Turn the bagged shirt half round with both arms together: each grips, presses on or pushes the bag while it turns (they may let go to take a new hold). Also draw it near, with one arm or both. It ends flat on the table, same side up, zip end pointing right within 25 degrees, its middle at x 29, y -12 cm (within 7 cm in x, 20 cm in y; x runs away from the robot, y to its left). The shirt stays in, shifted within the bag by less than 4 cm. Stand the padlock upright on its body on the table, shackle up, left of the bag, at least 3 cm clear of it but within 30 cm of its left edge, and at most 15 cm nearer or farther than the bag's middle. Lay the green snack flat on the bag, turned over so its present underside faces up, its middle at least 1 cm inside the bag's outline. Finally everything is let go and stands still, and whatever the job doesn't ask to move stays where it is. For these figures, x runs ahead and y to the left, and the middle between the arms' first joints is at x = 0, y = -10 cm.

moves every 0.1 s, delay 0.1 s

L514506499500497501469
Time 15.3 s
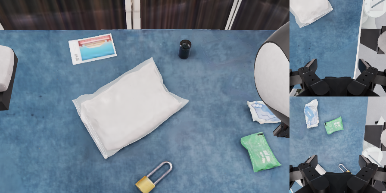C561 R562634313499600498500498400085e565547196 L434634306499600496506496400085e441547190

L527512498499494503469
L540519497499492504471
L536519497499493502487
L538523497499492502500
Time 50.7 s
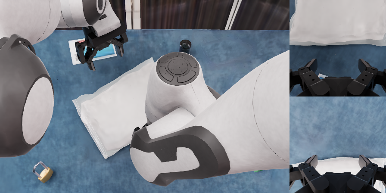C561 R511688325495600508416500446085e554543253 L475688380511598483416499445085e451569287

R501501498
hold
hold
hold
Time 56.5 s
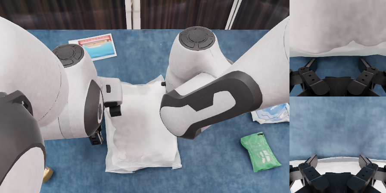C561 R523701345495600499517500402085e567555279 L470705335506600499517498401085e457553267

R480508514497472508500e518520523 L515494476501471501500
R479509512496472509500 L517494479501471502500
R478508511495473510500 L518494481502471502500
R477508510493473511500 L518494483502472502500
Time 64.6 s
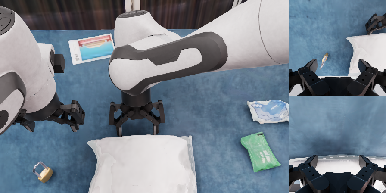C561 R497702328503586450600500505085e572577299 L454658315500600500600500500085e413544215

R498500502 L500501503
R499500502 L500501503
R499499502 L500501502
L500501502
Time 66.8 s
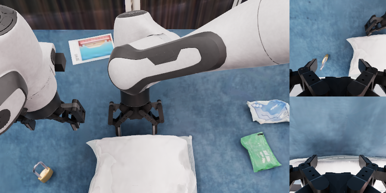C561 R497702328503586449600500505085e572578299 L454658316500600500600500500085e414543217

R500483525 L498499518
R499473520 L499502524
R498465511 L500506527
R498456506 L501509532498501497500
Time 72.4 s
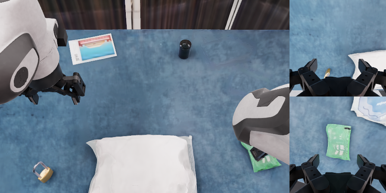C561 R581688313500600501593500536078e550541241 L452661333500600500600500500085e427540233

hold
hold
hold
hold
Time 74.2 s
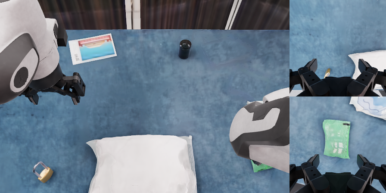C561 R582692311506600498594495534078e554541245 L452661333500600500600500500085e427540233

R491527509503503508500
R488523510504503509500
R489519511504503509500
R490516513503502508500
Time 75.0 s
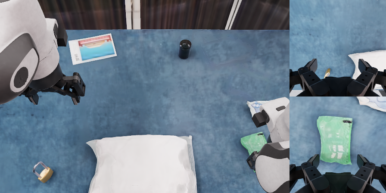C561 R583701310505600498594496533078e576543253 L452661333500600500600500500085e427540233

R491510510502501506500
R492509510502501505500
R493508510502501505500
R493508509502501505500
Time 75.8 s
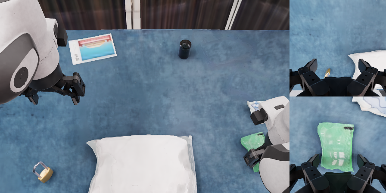C561 R581703313501600500595499531078e582545256 L452661333500600500600500500085e427540233

R498501500
hold
R501497500
R501497500
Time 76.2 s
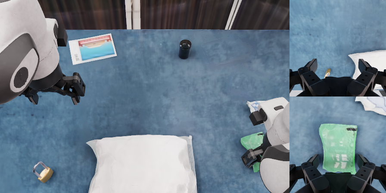C561 R580704313499600500595501531078e584546257 L452661333500600500600500500085e427540233

R502497499
R502497499
R503497499
R503497499
R503497499
R503497499
R502497498
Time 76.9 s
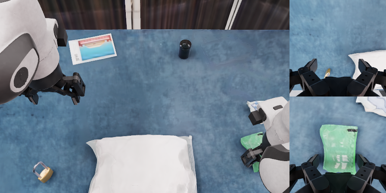C561 R580704313499600500595500531078e583546257 L452661333500600500600500500085e427540233

R502498498
R500499497
R499500496
R498501496
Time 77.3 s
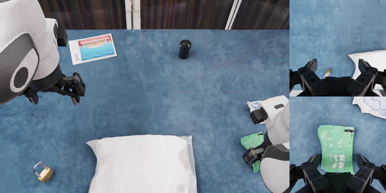C561 R581703314501600501595499531078e583546256 L452661333500600500600500500085e427540233

R498501496
R499501498
R499500499
hold
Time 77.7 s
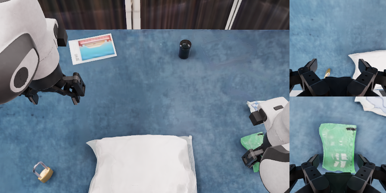C561 R580704313500600500595500532078e582546256 L452661333500600500600500500085e427540233

hold
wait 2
R501500500500500500482
R501500500500500501482
R501500500500500501484
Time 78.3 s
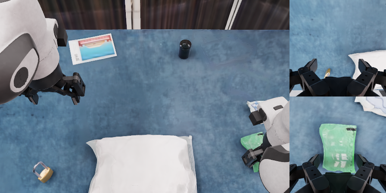C561 R580703313501600500595499531062e582545256 L452661333500600500600500500085e427540233

R500500500500500500500
R500500500
hold
hold
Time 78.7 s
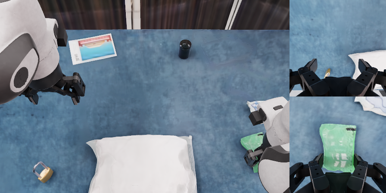C561 R580703313501600500595499531060e581545256 L452661333500600500600500500085e427540233

R502500501
R503500500
R503500500
R502500500
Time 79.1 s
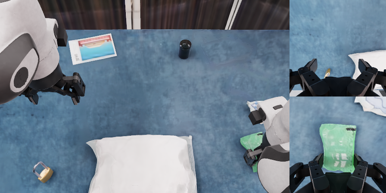C561 R580703313501600500595499530060e581545256 L452661333500600500600500500085e427540233

hold
hold
hold
hold
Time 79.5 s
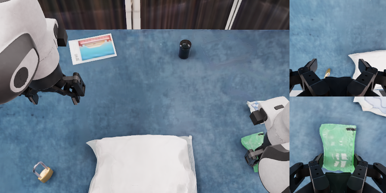C561 R581703313501600500595499531060e581545256 L452661333500600500600500500085e427540233

hold
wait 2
R498486501499500501500 L506500502498497494500
R496472503498500503500 L512501503495495488500
R487462505495502507500e411485474 L518501505493493483500
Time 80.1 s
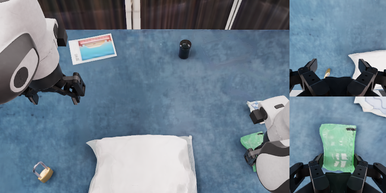C561 R579702314498600500595502530060e580545255 L452661333501600499600499501085e426540233

R481456505492505510500e405487473 L521501508492493481500
R480461503492505509500e415490476 L517501510494494485500
R469461510491507514500e436494482 L518503512493494485500
R460462519491509518500e464497489 L520505513493494484500
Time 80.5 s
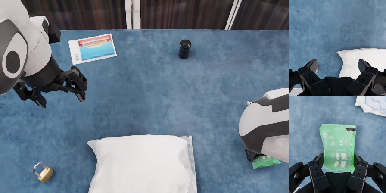C561 R577695313490599492596511525060e567542251 L457660332520598494598480509085e426541234

R457466525491510519500 L522506515492493483500
R459472526490511519500 L521507517492492483500
R461477524489513521500 L521507519492492483500
R460480523489514522500 L521507520492492483500
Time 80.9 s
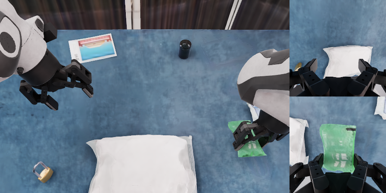C561 R565685316473595483594529515060e558541248 L463660333541591488590462519085e429541238

R458482524488515524500 L521507520493492483500
R458483525488516525500 L520507521493492483500
R458483526487516525500 L520507521493492483500
R459482526487516526500 L519508522494492482500
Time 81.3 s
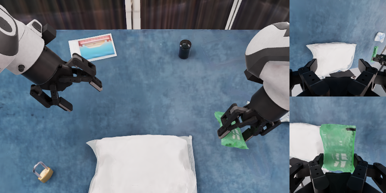C561 R552678320451584476587550497060e567542251 L472659334562577484577445533085e439542246

R460482526486516525500 L517509522494491482500
R460482526486516525500 L517510522494491482500
R461482525485515525500 L518510522494491482500
R461482525485515525500 L520510522495491482500
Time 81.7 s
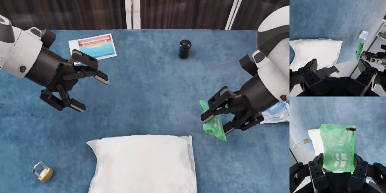C561 R539672325431568475572566479060e579545256 L477659336578560485560434545085e446545255

R462482524485514524500 L521511523495491482500
R462483524484514524500 L521511522495491482500
R462483524484514524500 L521511522495490482500
R462484523484513523500e541529527 L520512522495490481500
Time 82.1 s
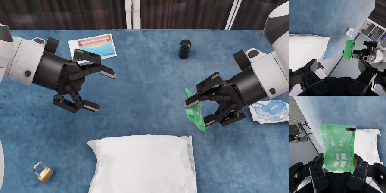C561 R528665329415548478553576462060e589549260 L483658338590542488541428555085e451549263

R462485523483513523500e539530527 L520512522495490481500
R463486522483512523500 L519512522495490481500
R475493518486509517500 L513513520497492487500
R478494517487508515500 L512513520498493489500
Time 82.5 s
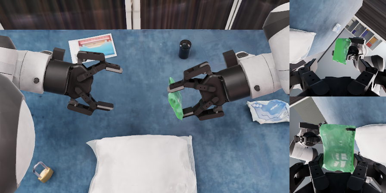C561 R516659334405527484532579448060e596554264 L489658340597523493522427564085e453554270

R481495517488508514500 L511511520499493489500
R481495516488507514500 L512510520499493489500
R484498513490505511500 L509511518500494492500
R486499512490504510500 L507513517500494493500
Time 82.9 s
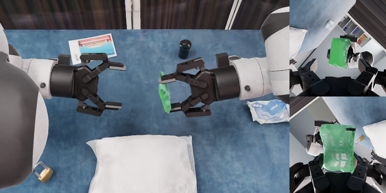C561 R512656336402516488520578441060e599557267 L492658341599513496512427568085e454557274

R487500512491504509500 L506512517500494494500
R488500512491504508500 L505511517500494494500
R489501511492503508500 L505512516500495494500
R489502511492503507500 L505512516500495495500
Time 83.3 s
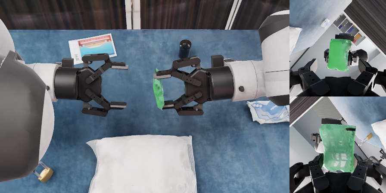C561 R508654337401508491512577437060e602560269 L494658342600506499505428570085e455559276

R489502511492503507500 L505512516500495495500
R489502511492503507500 L505512516500494495500
R491504509493502505500 L504512516501495496500
R494506508494501504500 L502513515501495498500
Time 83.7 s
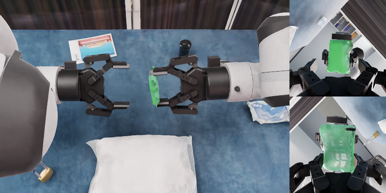C561 R506653338400503494506575435060e603561270 L495658343600501501500429571085e455560278

R496507508494501502500 L500512514501496499500
R497508508495501502500 L500512514502496499500
R497508508495501501500 L500511514502496499500
R497508507495500501500 L500511512502497500500
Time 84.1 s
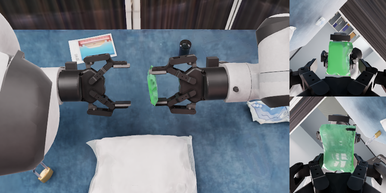C561 R505652339400501494505575434060e604562271 L496658344600500503498430571085e455561279

R497508507496500501500 L501510508
R498508504497500501500 L501506504
R499507502 L501501502
R501505499 L500498500
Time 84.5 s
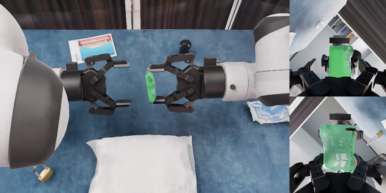C561 R504654341400500496503572431060e606565273 L496662346600500505497429570085e457564281

R502503498 L500496500
R502501498 L500496499
R502499498 L499497499
R501499498 L499497499
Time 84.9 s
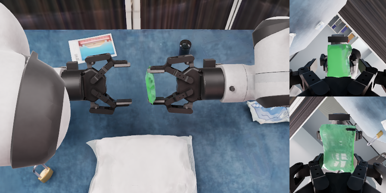C561 R504655341400499495503572430060e607567274 L496662347600500505497428570085e457564281

R501499498 L499497499
R500499498 L499497499
R500498498 L500497499
R500498498 L500497499
R500498498 L500497498
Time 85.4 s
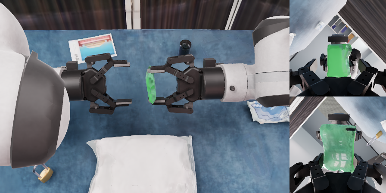C561 R504655341400500495503572431060e607566274 L496662347600500505497428570085e457564281

R500498498 L500498498
R501498498 L499499498
R501499498 L499500498
R501499498 L499501497
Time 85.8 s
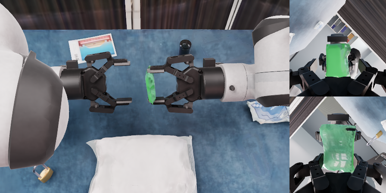C561 R504654341400500495504572431060e607566273 L496661347600500505497428569085e456563281

R501499498 L499501497
R501499498 L500501498
R500500498
R500500498
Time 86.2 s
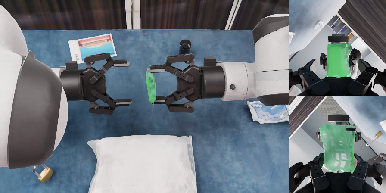C561 R504654341400501495504572431060e606565273 L496661346600500505496428570085e456563281

R500500498
R500500498
hold
hold
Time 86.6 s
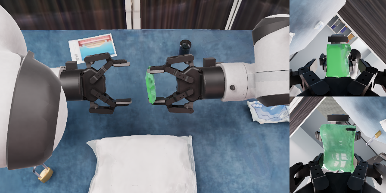C561 R504654340400501494505572431060e606565273 L496661347600500505496428570085e456563281

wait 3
L511501500
L519501500
L525500500
L521499502
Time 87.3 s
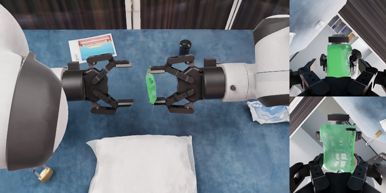C561 R505654340400501495504572431060e606565273 L498661346600501504497428570085e457563280

L519499504500499498500
L516499506500498498500
L514499507500497498500
L513500507500497499500
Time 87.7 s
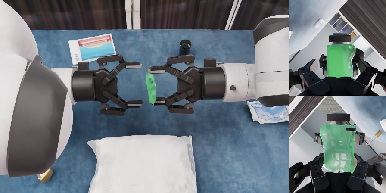C561 R505654340400501494504572431060e606565273 L503661345600500503498428569085e458562279

L513500507
L513499507
L513499506
L512499506
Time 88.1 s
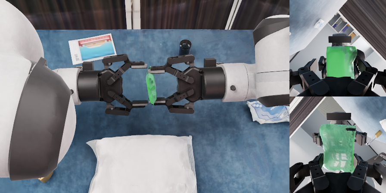C561 R505654340400501494504572431060e606565273 L506661346600500503498428569085e459562279

L509499506
L506499507
L504499507
L503499507
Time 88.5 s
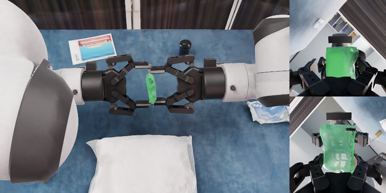C561 R505654340400501495504572431060e606565273 L508662345600500503498428569085e459562279

L503498507
L503498507
L503499505
L502500503
L502501502
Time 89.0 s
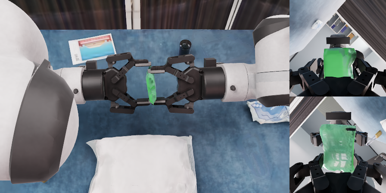C561 R504654340400500495504572431060e606565273 L508661347600500505496427569085e459562279

L500501501
hold
hold
hold
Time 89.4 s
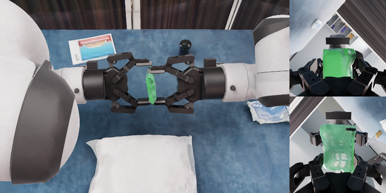C561 R504654340400500495504572431060e606565273 L509661347600499505496428569085e460562279

L500501500500500499471
L500501500500500499471
L500501500500500499474
L499501500500500500489
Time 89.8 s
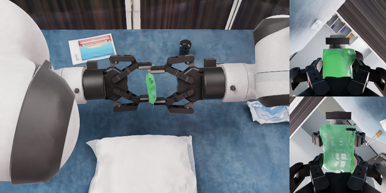C561 R505654340400500495504572431060e606565273 L509661347600499506496428569056e460562279

hold
hold
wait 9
R500500500500500500514
R500500500500500500514
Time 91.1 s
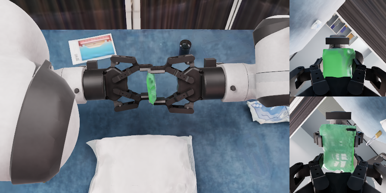C561 R505654340400500495504572431061e606565273 L509661347600499506496428569056e460562279

R500500500500500500512
hold
L501498500
L501497500
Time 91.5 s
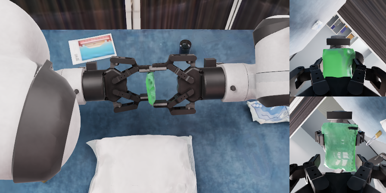C561 R505654340400500495504572431074e607565272 L508662347600500506496428570056e460562279

L501497500
L501497500
L501497500
L501498500
R514500500 L492502498501501506500
R529500501 L482507495501501513500
R543499501500500495500 L480509490500501518500
R554498501500499490500 L481506485500501521500
R554497501500499487500 L486502481499501519500
R551494500499498480500 L492501474498501521500
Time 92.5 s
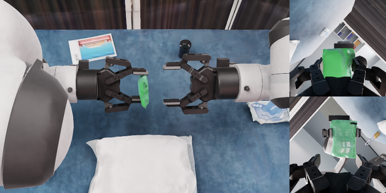C561 R514654341400501497503573431074e608564269 L503666347599515505507428569056e459559276

R548493498499497475500 L494502469498500524500
R543493496498497472500 L495503466498500526500
R539492495498496470500 L495501464498500526500
R527495494498497476500 L494500464498500526500
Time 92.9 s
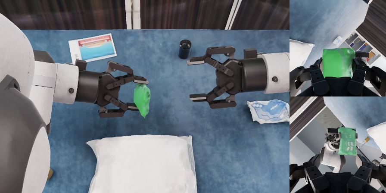C561 R529652343402520498516572433074e600555261 L502670341591541505527434570056e456551263

R517498493497497483500 L493500464498500526500
R509500493497497489500 L492501465498500525500
R506503492497498494500 L492502465499500525500
R505504493497498496500 L492503466499500525500
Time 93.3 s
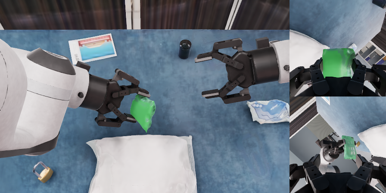C561 R532650343405531497525570434074e590549258 L501671333576564504543445571056e450544251

R505504493497498496500 L493504466499500526500
R504502495497499497500e493497498 L494503467499500525500
R503500497 L494503468500500525500
R502499498 L493503470501500525500
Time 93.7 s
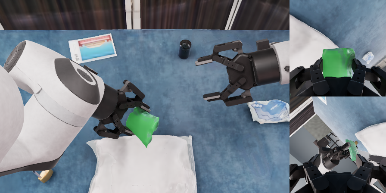C561 R533651342406533495527568432074e590548257 L500674326559581501556459572056e446542244

R502499499 L493504470501499525500
R502500499 L493503471501499525500
L493503472502499524500
L492505474502499524500
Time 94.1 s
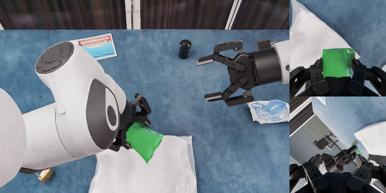C561 R533651342406534495528567432074e589548257 L499677317530595499566480572056e444541240

L491507475502499523500
L491513478502499521500
R498501501 L492518481502500518500
R498500501 L493515488501500512500
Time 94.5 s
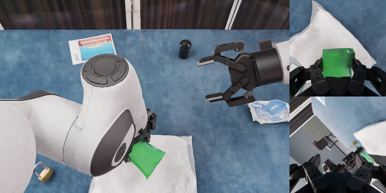C561 R534651341406535495529567432074e588547257 L498680310510600499569494573056e445540238

R498500501 L494519494501500507500
R498500502 L495521499501500505500
R499500502 L495522502502500504500
L497518503502500503500
